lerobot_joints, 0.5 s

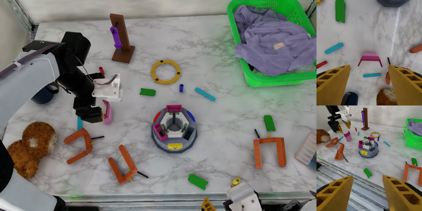R joints 123 72 46 -78 59 105, 46 -105 155, 80 34 -50, 40 -91 1, 59. L joints -10 100 75 -62 12 77, 313 206 88, 1 -22 -97, -100 -3 0, 77. Camera -4 8 696, 45 4 -89, -1 -100 -5
{"right_j1.pos": 123.3, "right_j2.pos": 71.9, "right_j3.pos": 46.0, "right_j4.pos": -77.7, "right_j5.pos": 58.9, "right_j6.pos": 104.6, "right_grip.pos": 63, "left_j1.pos": -10.3, "left_j2.pos": 99.7, "left_j3.pos": 75.5, "left_j4.pos": -62.3, "left_j5.pos": 11.9, "left_j6.pos": 76.7, "left_grip.pos": 83}

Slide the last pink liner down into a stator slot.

{"right_j1.pos": 123.3, "right_j2.pos": 71.9, "right_j3.pos": 46.0, "right_j4.pos": -77.7, "right_j5.pos": 58.9, "right_j6.pos": 104.6, "right_grip.pos": 63, "left_j1.pos": -9.9, "left_j2.pos": 99.5, "left_j3.pos": 75.7, "left_j4.pos": -62.7, "left_j5.pos": 14.2, "left_j6.pos": 76.9, "left_grip.pos": 84}
